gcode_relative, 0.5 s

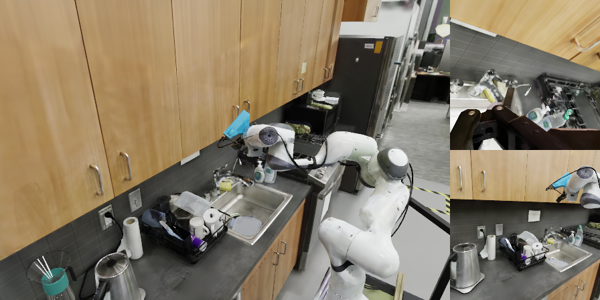R 606 -218 547, 73 -57 -37, -26 -74 62, 88. Camera -61 814 1038, 54 -73 -42, -81 -59 0

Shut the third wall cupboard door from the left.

M2
